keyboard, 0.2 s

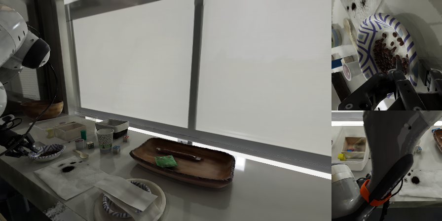R -633 395 723, 69 69 19, -67 72 -18, 29. Camera 421, 1 22 97, 100 -2 0

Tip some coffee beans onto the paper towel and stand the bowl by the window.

-
